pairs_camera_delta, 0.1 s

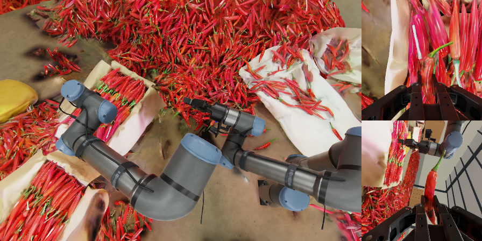R 24 -83 678, -93 -35 14, -11 -10 -99, 18. L -374 -13 854, 2 31 95, -91 -38 14, 20. Camera 1050, -2 -31 -95

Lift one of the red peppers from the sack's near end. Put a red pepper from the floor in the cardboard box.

R: position x=+0 y=+0 z=+0 rotation rx=+0.1 ry=+0.0 rz=+0.0 grip=-1 | L: position x=+0 y=+0 z=-1 rotation rx=+0.0 ry=+0.1 rz=+0.6 grip=+9
